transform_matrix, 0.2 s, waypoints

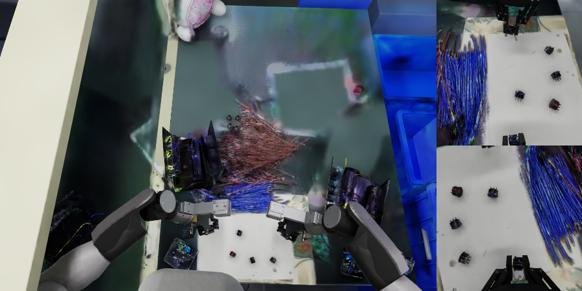R 302 -225 69, 10 41 -91, 97 -26 -1, 14. L 309 -18 58, 0 -57 -82, -100 0 1, 15. Camera 77 -15 1195, 40 -1 -92, 2 -100 2
right matrix: 0.242 0.965 0.101 0.302 0.873 -0.262 0.412 -0.225 0.424 -0.012 -0.906 0.069; gripper: 0.014
left matrix: 0.006 -1.000 -0.004 0.309 -0.823 -0.003 -0.568 -0.018 0.568 0.007 -0.823 0.058; gripper: 0.015

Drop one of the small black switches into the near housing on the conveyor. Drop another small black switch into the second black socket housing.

right matrix: 0.234 0.965 0.116 0.333 0.872 -0.261 0.414 -0.264 0.430 0.004 -0.903 0.109; gripper: 0.000
left matrix: 0.034 -0.999 0.022 0.349 -0.856 -0.041 -0.515 0.003 0.516 -0.001 -0.857 0.088; gripper: 0.000
